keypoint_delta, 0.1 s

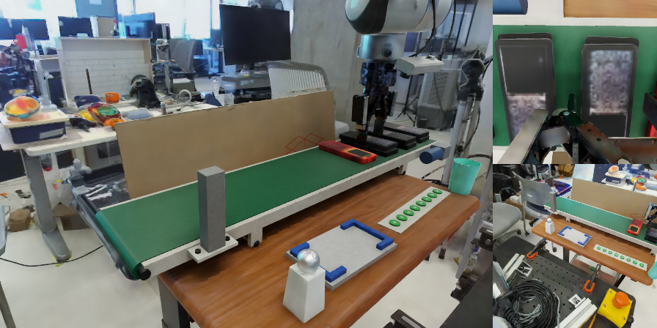R 295 210 727, 2 100 -2, -77 0 -64, 69. Camera 295, 1 37 93, 100 -2 0

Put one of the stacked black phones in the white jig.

R497507505493500501500499506
